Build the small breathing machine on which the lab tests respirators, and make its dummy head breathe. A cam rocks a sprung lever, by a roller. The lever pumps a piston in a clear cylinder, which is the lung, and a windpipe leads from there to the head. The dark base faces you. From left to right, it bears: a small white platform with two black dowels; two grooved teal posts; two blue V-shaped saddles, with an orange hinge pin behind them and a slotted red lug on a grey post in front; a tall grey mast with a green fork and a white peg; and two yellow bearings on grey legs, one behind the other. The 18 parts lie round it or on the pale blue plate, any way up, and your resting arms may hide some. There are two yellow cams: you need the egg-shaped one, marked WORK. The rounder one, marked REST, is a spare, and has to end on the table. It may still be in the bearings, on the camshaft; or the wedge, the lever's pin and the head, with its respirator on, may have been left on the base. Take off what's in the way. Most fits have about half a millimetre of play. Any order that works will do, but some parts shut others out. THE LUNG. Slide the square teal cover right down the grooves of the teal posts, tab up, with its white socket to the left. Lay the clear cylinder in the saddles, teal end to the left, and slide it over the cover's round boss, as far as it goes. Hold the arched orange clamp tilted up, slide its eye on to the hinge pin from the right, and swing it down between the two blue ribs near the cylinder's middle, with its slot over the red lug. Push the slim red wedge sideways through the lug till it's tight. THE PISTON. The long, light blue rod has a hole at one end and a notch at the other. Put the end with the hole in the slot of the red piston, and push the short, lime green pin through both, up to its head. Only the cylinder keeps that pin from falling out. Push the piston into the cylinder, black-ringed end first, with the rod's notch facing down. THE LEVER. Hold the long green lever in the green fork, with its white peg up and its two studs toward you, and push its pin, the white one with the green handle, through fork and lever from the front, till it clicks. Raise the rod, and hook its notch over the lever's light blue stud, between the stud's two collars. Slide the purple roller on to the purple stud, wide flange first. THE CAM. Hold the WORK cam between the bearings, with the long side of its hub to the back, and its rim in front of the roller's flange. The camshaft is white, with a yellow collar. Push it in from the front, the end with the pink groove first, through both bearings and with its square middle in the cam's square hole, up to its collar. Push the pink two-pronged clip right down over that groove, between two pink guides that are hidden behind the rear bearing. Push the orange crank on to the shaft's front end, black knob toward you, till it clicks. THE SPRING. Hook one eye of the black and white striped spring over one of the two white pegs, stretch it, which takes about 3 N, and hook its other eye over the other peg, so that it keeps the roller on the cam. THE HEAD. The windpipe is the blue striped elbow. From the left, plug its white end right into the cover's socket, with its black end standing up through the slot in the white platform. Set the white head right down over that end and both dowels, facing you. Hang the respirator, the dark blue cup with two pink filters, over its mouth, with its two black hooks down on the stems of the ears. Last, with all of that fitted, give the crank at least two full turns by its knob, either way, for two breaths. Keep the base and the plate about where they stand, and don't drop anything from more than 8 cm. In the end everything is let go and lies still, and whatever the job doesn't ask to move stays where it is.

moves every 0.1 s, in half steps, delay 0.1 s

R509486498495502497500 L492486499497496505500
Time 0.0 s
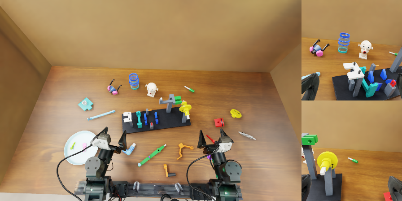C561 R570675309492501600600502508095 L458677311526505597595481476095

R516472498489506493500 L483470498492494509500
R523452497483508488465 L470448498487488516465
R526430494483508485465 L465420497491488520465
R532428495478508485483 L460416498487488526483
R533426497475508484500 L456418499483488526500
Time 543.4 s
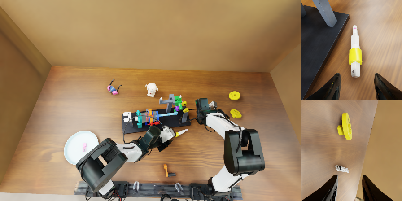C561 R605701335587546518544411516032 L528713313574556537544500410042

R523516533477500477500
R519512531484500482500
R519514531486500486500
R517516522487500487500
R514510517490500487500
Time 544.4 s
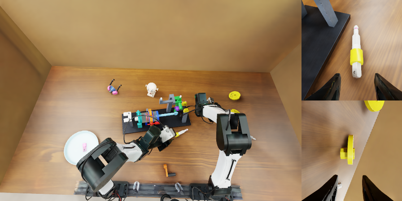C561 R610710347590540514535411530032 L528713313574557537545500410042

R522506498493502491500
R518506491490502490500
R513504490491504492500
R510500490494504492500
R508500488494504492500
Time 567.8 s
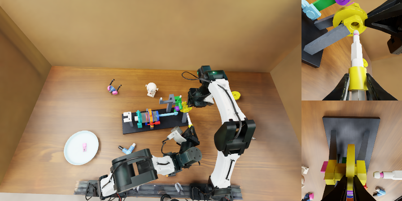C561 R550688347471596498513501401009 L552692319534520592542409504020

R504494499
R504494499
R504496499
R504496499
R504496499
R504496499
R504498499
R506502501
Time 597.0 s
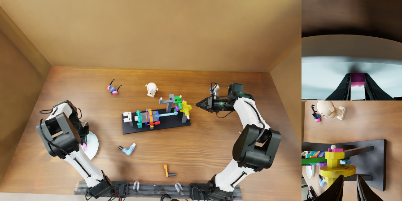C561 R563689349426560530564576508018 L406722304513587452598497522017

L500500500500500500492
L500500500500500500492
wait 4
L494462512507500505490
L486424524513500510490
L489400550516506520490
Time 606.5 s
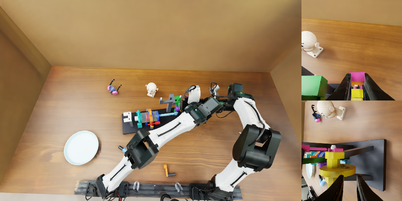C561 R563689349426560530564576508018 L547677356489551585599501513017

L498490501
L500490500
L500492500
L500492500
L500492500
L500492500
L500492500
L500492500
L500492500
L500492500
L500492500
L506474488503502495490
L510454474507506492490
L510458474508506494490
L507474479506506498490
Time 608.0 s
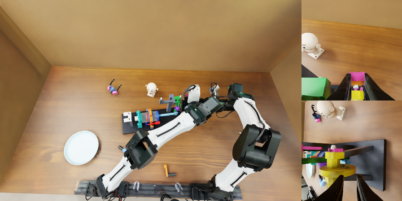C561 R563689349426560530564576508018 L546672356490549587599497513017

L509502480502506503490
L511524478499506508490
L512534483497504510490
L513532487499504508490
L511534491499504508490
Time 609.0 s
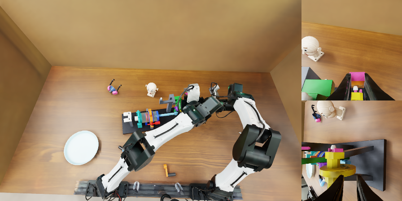C561 R563689349426560530564576508018 L545671356490547588599496514017

L510554497496502511490
L509552495496502511490
L509554495494502512490
L509554495494502512490
L509554495494502512490
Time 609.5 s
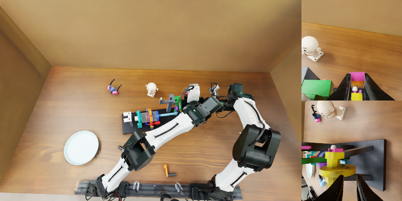C561 R563689349426560530564576508018 L545672356490547588599496514017

L508546494495502509490
L505528493497502505490
L505510493
L506500495
L506500495
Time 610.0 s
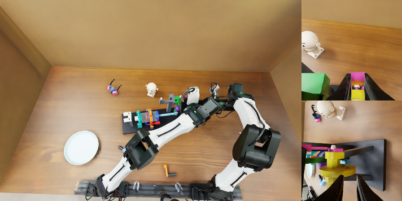C561 R563689349426560530564576508018 L546678356488549587599500514017

L503500498
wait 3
L500502500
hold
L500504500
L500506500
L500508500
L499508498
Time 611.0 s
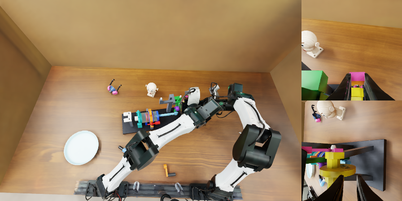C561 R563689349426560530564576508018 L546678355488549587599500513017

L497508500
L499506498
hold
hold
hold
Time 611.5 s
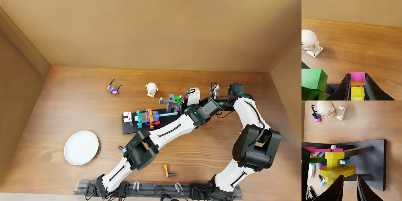C561 R563689349426560530564576508018 L546679355488549587599500513017

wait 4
L500500500
L500502500
L500504500
L500504500
L500504500
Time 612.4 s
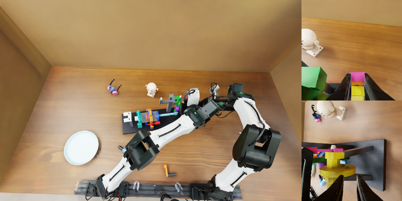C561 R563689349426560530564576508018 L546680355488549587599500513017

L500504500
L500506500
L500506500
L500504500
hold
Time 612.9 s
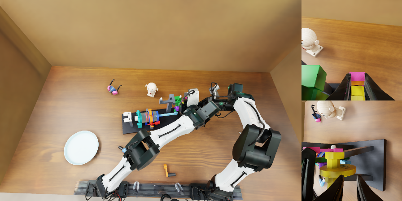C561 R563689349426560530564576508018 L546681355488548587599500514017

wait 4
L503504500
L503506500
L503506500
L501506502
L501506502
L501506502
L503506500498502501514
L503506500498502501508
L500506500
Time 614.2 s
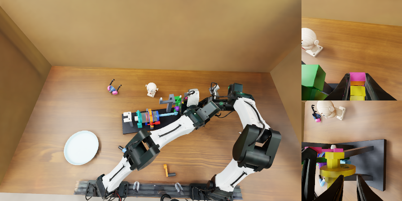C561 R563689349426560530564576508018 L546681355488548587599500513023

L500504500
L498502501
hold
hold
hold
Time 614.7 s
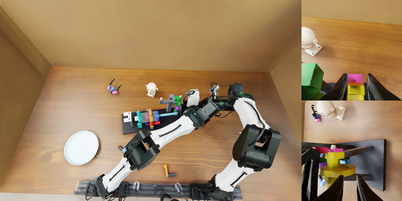C561 R563689349426560530564576508018 L547682355489549587599501512025

hold
hold
hold
L498496501
L498496501
L498496501
L498496501
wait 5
L505458491504500492500
L508420481507502487500
L510392474509502485500
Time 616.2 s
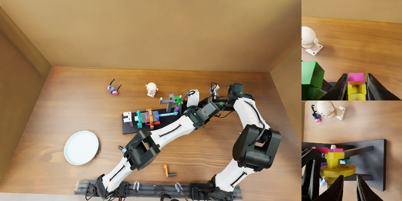C561 R563689349426560530564576508018 L546683355488550586599503512025

L511366468512502480500
L511358468509510485500
L506364469503516495500
L501380466498524507500
L502392458494530515500
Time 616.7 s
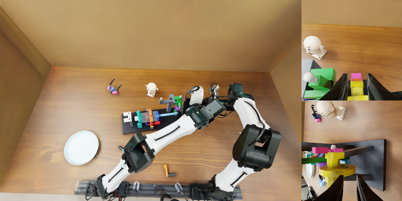C561 R563689349426560530564576508018 L546668350491550586600505508025

L503402449491536517500
L505404442491538517500
L503410439491540517500
L503418436491540517500
L502426435491542517540
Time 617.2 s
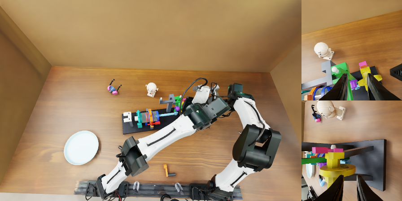C561 R563689349426560530564576508018 L545657341498559581595526484025

L501434433490542516540
L498446433488542517526
L495454433486542518507
L495464433488544520500
L495470433488544520500
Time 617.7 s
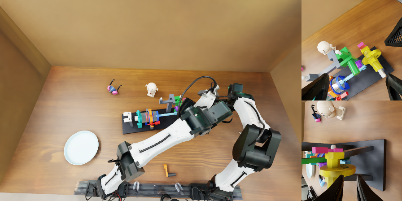C561 R563689349426560530564576508018 L544654330505568573582539458070

L491476431486546521500
L487486429485546522500
L488492430485546522500
L489492432485546522500
L489490432485546520500
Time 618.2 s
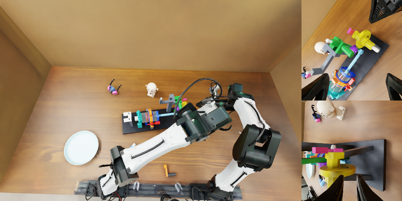C561 R563689349426560530564576508018 L542653320510575565563546437070

L489490432486546518500
L488492433485548517500
L488494433485548517500
L486498434485548517500
L488500433485548517500
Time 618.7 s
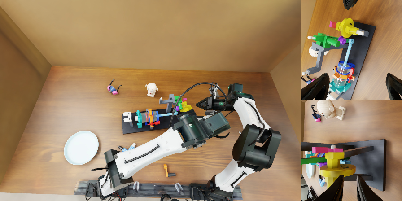C561 R563689349426560530564576508018 L539655309514584553533547418070

L487502432485550517500
L486502434484550515500
L486504434484550515500
L487504436483550514500
L487506436484552512500
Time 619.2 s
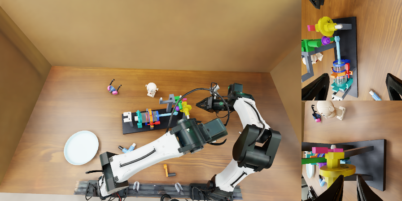C561 R563689349426560530564576508018 L537658301515590542505542409070

L487508436483552511500
L486508434483552511500
L486510437482552509500
L487512439483552508500
L487514439482552506500
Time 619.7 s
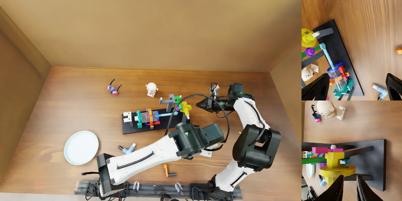C561 R563689349426560530564576508018 L535663292514595527471531409070

L491512441484554505500
L495512443484554502500
L496516444483554501500
L495518443483554501500
L491520451480552501500
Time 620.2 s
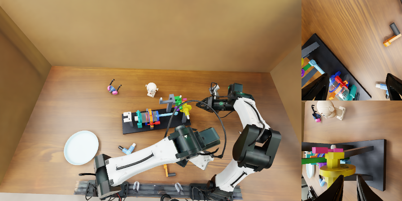C561 R563689349426560530564576508018 L533669284513598514443519420070

L489520460482548499500
L490522462480550498500
L492526461481550495500
L490530462479550493500
L490532462479550493500
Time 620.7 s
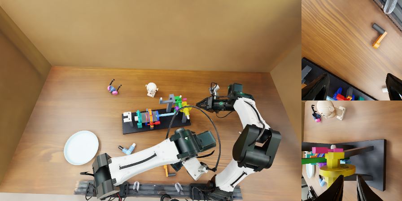C561 R563689349426560530564576508018 L532677278511599500421509439070

L491544463478550497500
L493558465476550499500
L493546472480536498500
L489558473479536499500
L488570472477538500500
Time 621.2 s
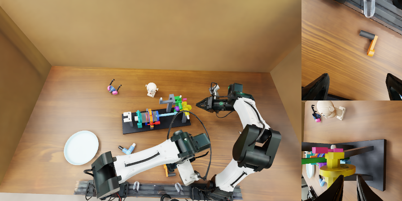C561 R563689349426560530564576508018 L530687274509599488408504462070

L489556476480530501500
L486558476480530501500
L487554477482528496500
L481554476482526496500
L483548478483520498500
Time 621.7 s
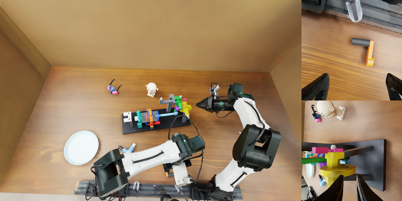C561 R563689349426560530564576508018 L527699271504598480402500481070

L487540480486516498500
L489534480486510498500
L491530482487508500500
L489526483487506500500
L493520485489504499500
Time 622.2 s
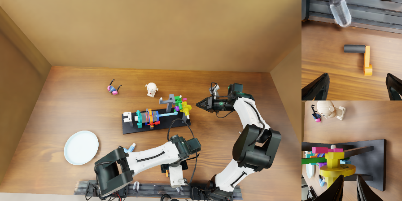C561 R563689349426560530564576508018 L526704270503597477401500489070

L497518487492500499500
L502518486493498498500
L502522486494498499500
L499520483493496501500
L498516484492496503500
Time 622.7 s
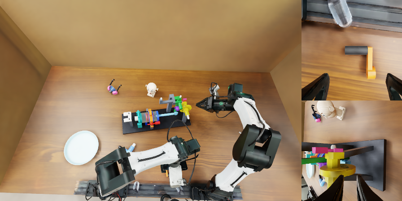C561 R563689349426560530564576508018 L527707270505597477401502490070

L496510485492496503500
L496508485494496502500
L499506486493496501500
L499506486493496501500
L499504486493498501500
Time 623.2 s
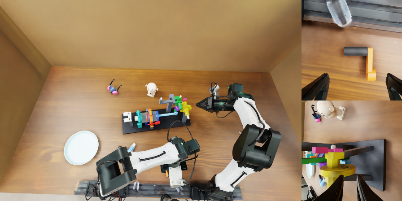C561 R563689349426560530564576508018 L526708269504597476401501489070

L498504488
L500502490
L501502494
hold
hold
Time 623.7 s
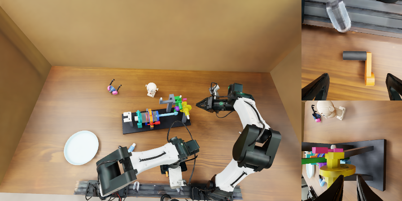C561 R563689349426560530564576508018 L526709268504596474401501488070

hold
hold
L501516494499504498500
L500532490498506497500
L497528490496506498500
L494528489
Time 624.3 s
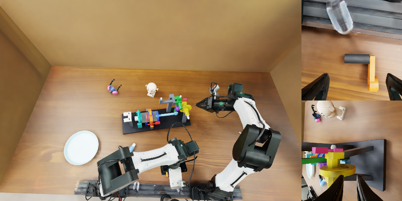C561 R563689349426560530564576508018 L526713267505596473401502489070

L499524493
L498520494
L497520492
L499518493
L498516494500500500500
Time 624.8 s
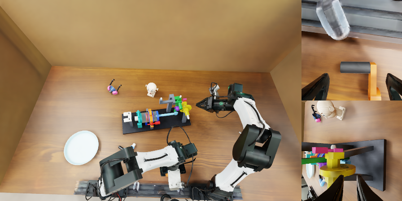C561 R563689349426560530564576508018 L526717266505596472401503490070

L498514494
L499514496
L500512497
L497512500
L497512500502500503500
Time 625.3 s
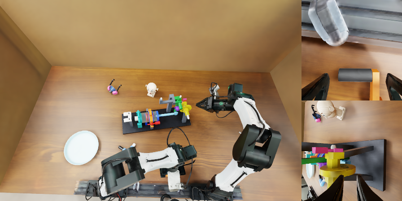C561 R563689349426560530564576508018 L526720265505596472401503490070

L498508501502500503492
L497506502502500503492
L498502504
L498500504
L499500506
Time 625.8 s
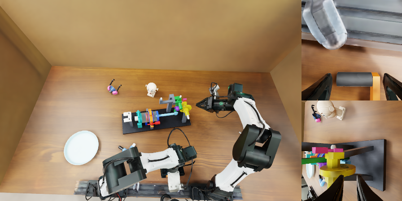C561 R563689349426560530564576508018 L526721264504596472400502491063

L498500507
L499500506503500500493
L499500506503500500493
L499500506
L499500506
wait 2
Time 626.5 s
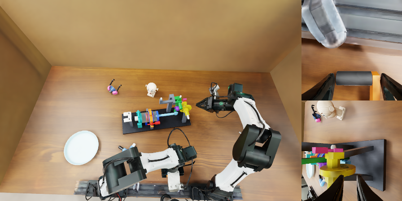C561 R563689349426560530564576508018 L526721265504596473400502491057

L501500502500500500480
L501500502500500500480
L501498502500500497490
L501498502500500497491
L500498500500498500491
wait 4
L507474515502498493490
L514448530504498489490
L524424543508500484490
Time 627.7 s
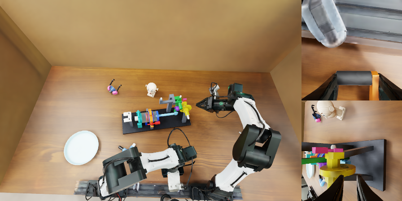C561 R563689349426560530564576508018 L526721265504596473401501490047

L531426542508500481490
L532422544505494481490
L521422542500486487490
L521416549498472488490
L527412553496462485490
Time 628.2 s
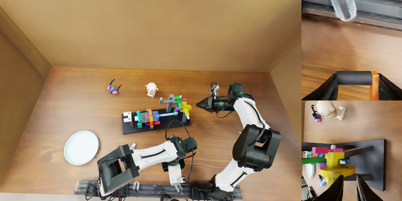C561 R563689349426560530564576508018 L527710273509596475402504482047

L524416547494454487490
L519420543491452489490
L517424538490450490490
L517424538490450487490
L516426536490448487490
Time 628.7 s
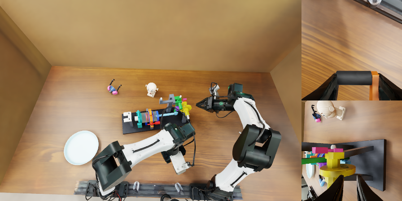C561 R563689349426560530564576508018 L528701282516596475410504456047

L512426534490448487490
L510428533488448489490
L509428531490448490490
L509430531488448489490
L506432531488448489490
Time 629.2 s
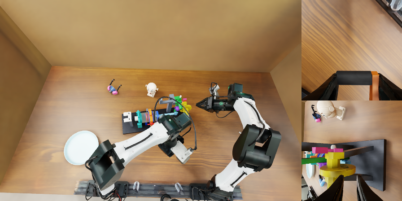C561 R563689349426560530564576508018 L528692289525594477431501427047

L505432529487448490490
L505432529487448490490
L505432529487448490490
L504434528488448489490
L503434526488448489490
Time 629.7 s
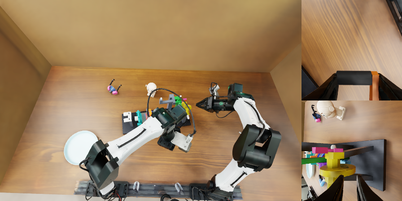C561 R563689349426560530564576508018 L527686295532592480458495409047

L501434527488448489490
L502434529488448489490
L500436528487448490490
L500436526487450490490
L498436527487450490490
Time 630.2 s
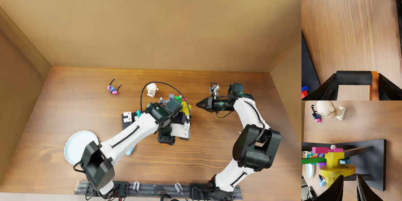C561 R563689349426560530564576508018 L525680301538591484490487401047

L497436525488450489490
L497436525487448487490
L496438524487448487490
L494438525486448488490
L494438525486450488490
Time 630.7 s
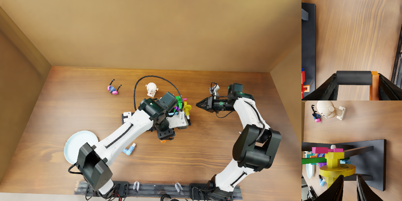C561 R563689349426560530564576508018 L523676306543590489521478405047

L493438526488450489490
L491438525488450489490
L490440526488448489490
L488440527488448489490
L488442527490448490490
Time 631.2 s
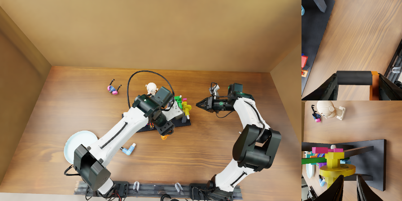C561 R563689349426560530564576508018 L520671311546589495550469419047

L488440527490448490490
L486440527491448489490
L482442529491448489490
L481442531491448489490
L482442532491448489490
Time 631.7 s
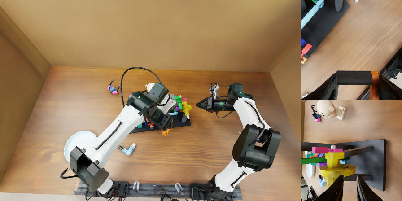C561 R563689349426560530564576508018 L518667314549587500569461439047

L481442531491448489490
R492472506507498492500 L481442531493448488490
R483444511512496486500 L480442529494450489490
R486440514513496484500 L485448522500462490490
R478418507518494478500 L485448522500464490490
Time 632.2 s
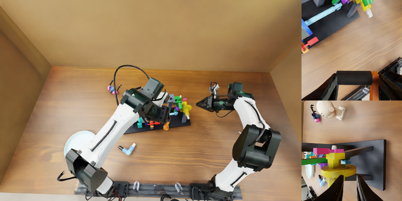C561 R562686350427562530567574510018 L515662319551586507583454469047

R476408499519496472500 L483448524500462490490
R476410496519496472500 L484450525500464490490
R473408491519498469500 L483448524501466489490
R469414486516500469500 L483448524501466489490
R465412482516502469500 L481446525501464489490
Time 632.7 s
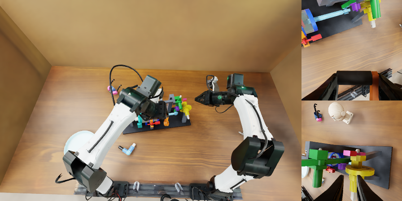C561 R557673349434568533575564518018 L513660322551585511586450488047

R464408477518504471522 L480446526501464489490
R464410475519506469522 L480446526501464489490
R465414472518506471511 L479446525503464488490
R464418470519510472500 L480446523503464488490
R465420469523512474500 L479446522503464488490
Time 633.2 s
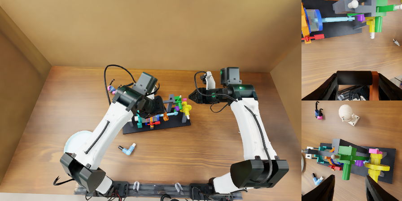C561 R547658344446575538584549524039 L511657325551584517584447508047

R464420465523514474500 L477446523501464489490
R462426461527518473500 L474444526500460487490
R458434460530522474500 L470442526499456486490
R478454472522522480500 L475448520500466487490
R484460477524526486500 L475446520502464486490
